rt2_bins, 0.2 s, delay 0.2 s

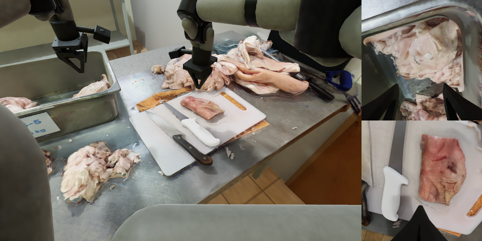R 561 -6 146, 1 0 -100, 81 -59 1, 0. L 572 363 213, 10 3 -99, -98 -18 -10, 51. Base. Camera 63 59 502, 69 -1 -73, 0 -100 2

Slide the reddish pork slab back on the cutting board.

0 127 130 128 128 128 129 255 128 128 128 128 128 128 110 128 128 128
